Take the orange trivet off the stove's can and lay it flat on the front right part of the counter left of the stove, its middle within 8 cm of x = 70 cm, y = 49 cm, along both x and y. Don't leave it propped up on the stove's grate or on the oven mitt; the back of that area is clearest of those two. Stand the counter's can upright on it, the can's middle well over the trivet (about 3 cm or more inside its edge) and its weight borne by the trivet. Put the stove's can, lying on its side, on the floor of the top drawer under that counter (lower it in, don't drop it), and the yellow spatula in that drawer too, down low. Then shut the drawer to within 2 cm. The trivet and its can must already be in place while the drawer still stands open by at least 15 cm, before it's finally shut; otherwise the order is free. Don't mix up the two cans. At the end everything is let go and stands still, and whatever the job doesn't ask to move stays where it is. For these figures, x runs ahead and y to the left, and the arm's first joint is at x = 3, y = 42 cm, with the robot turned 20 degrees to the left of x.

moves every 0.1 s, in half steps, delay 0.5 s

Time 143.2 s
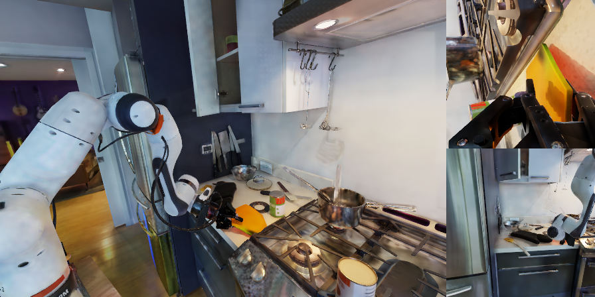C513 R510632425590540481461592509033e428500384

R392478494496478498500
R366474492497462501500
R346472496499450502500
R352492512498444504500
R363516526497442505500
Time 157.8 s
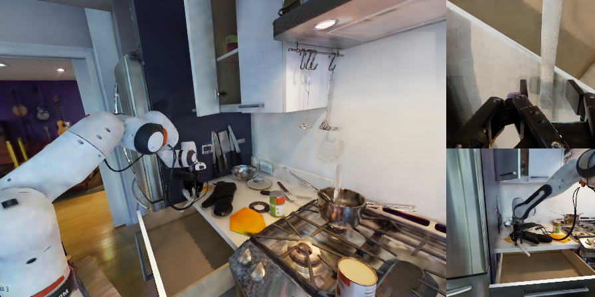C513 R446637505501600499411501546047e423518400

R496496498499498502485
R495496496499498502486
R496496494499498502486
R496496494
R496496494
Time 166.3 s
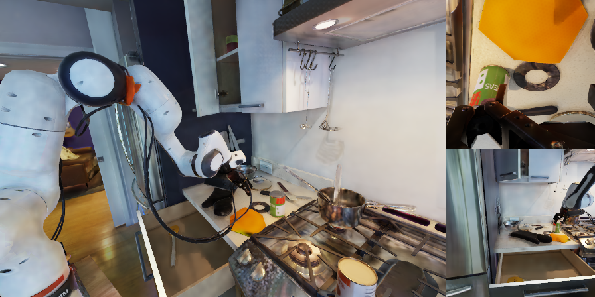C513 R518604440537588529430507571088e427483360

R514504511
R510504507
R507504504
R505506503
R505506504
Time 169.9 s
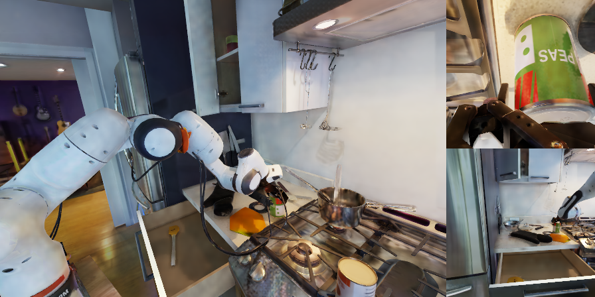C513 R560622452546583532445499583080e450517372

R501502494
R501504494
R499504493
R498504495
R498504495
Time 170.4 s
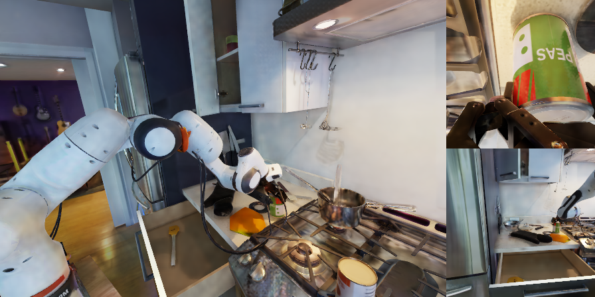C513 R560622452546583531445500583075e450517373

R497504496
R497504496
R496504498
R496480498
R496456498
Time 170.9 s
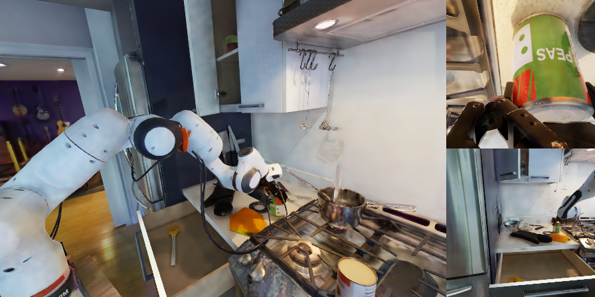C513 R561622452547583530445500584075e450517373

R495424497
R492392498
R462380491504496500490
R433380483509494500490
R397406470513494502490
R374428463514492503490
R358444458515490501490
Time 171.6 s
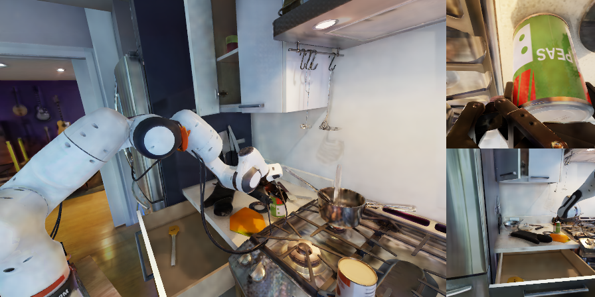C513 R561620451547583529446501584075e448514372

R354448458515490501490
R356450458516488499490
R362450459515488496490
R387462467512490495490
R412476475508492493490
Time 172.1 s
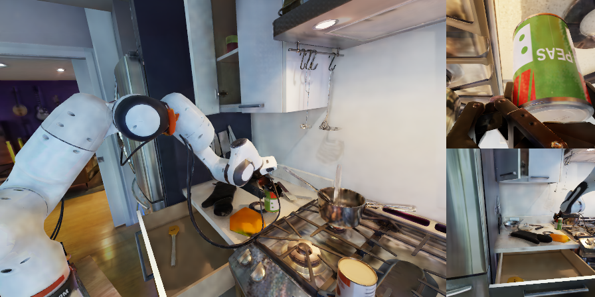C513 R550611446545583533446496584075e444503367

R443488490506492492490
R463496502506492492490
R485490508505494489490
R502484514505494489490
R509484518505494489490
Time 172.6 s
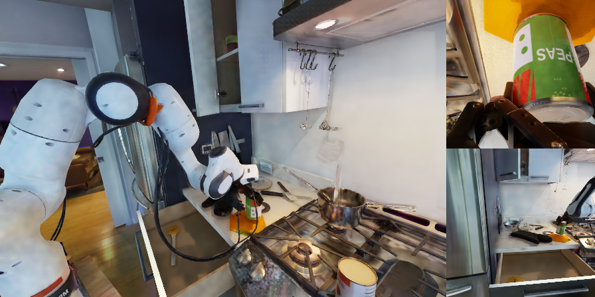C513 R526614437541582540444488582075e439492358

R508490520504494491490
R508490520504496491490
R510488520502496492490
R510488520502496492490
R510488520501494494490
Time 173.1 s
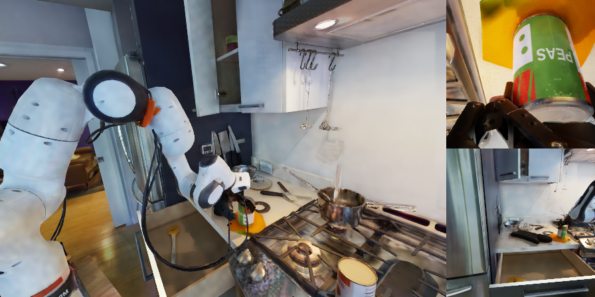C513 R520618434541581542443487581075e438491358

R511488519501494494514
R511488519503494495513
R511488519503494495513
R509488518503496495507
R507490517
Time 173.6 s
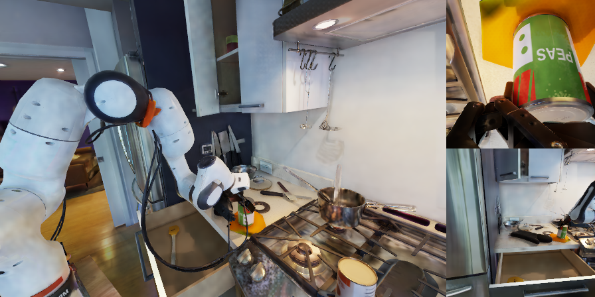C513 R520618434542580542443487581075e438491358

R502492514
R500496509
R498498504
hold
hold
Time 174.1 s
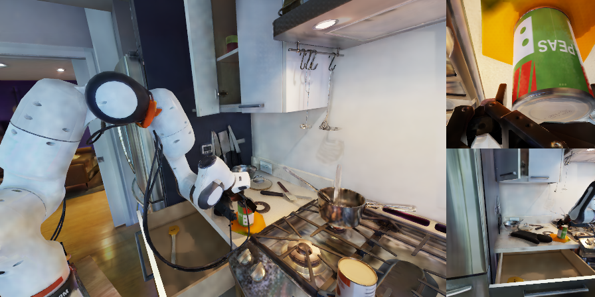C513 R521617436543579543441489580088e438492359

hold
R490482488
R480466477
R468444465
R454426453
R438400432
R423384416
R442396374492510503500
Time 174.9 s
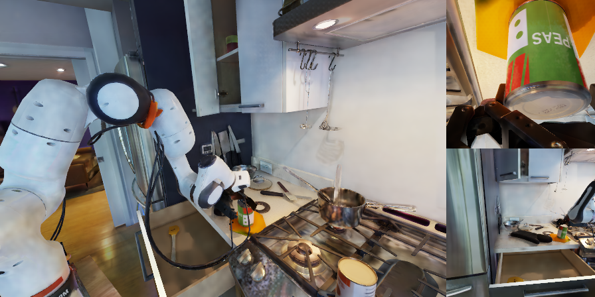C513 R521616437543578545441487580088e438491357

R464418336488522503500
R496458311484532501500
R518488308484538501500
R530502319486540502500
R539502328488542501500
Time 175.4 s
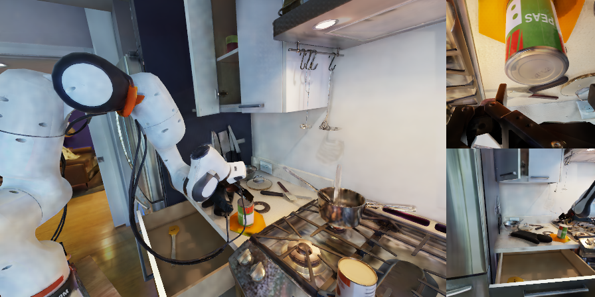C513 R517601432544576548440485578088e432483349

R546498333490540497500
R549494337489538495500
R550492342491536496500
R552492343491536496500
R556492345492534494500
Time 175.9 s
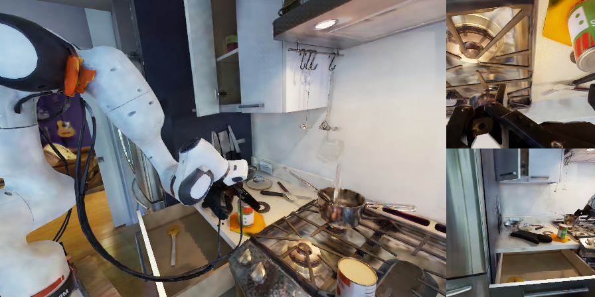C513 R524595396554578532458491591088e420475339

R562494346493534492500
R567502354496528489500
R570512361497526488500
R561518383499520488500
R555520402501514489500
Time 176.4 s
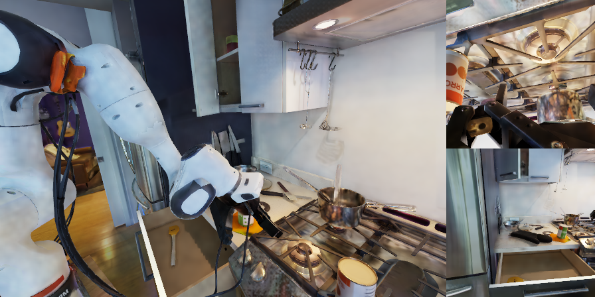C513 R534596367561578515480497598088e420475339

R537514442501508494500
R524506474
R514500498
R509496509
R505494509
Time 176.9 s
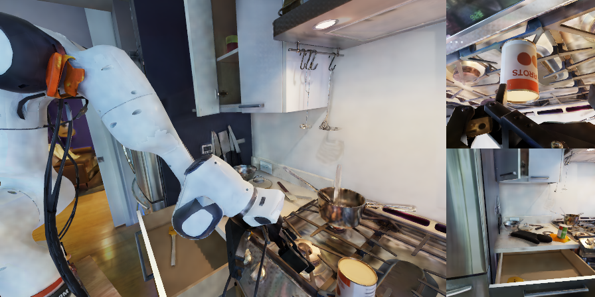C513 R545596339567574501499500600088e426478337

R503496508
R501498507
R500498504
hold
hold
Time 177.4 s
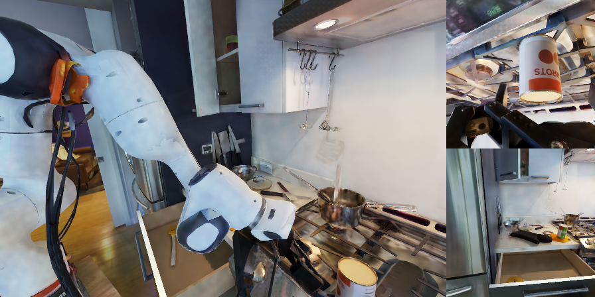C513 R549598333569572499501501600088e430480334

hold
hold
hold
hold
hold
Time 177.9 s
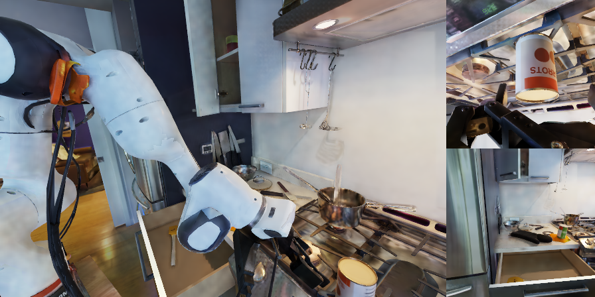C513 R549597334569572500501500600088e430480334

hold
R518516500500498496500
R536534500499498493500
R556552499500500491500
R574568498500500491500
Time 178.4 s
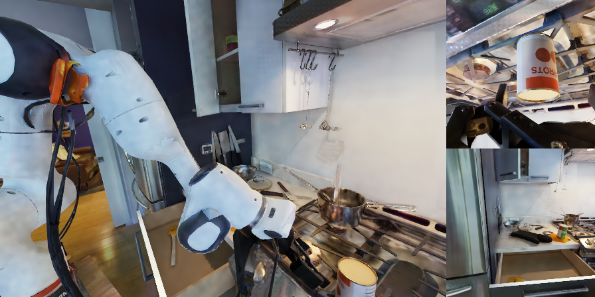C513 R549597334569572499501500600088e430481334

R583568498499500493500
R589562499499500493500
R588552498
R586542497
R580538497
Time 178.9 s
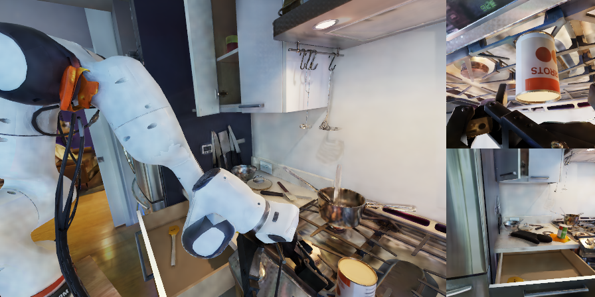C513 R554602334571570500501500600088e435485334

R575538497
R555530496
R535522497
R520516496
R508512497
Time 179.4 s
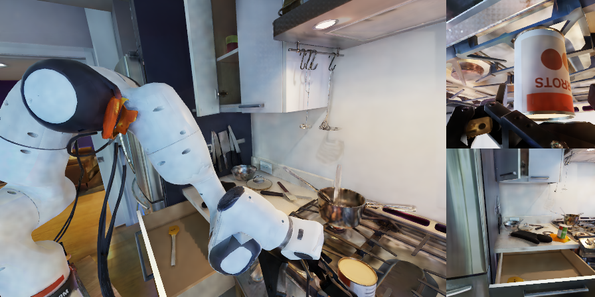C513 R567610335573568500500500600088e447495334

R504508495500502504460
R502508496500502504460
R502506496501502503460
R502504496499502502460
R499504497500500500460
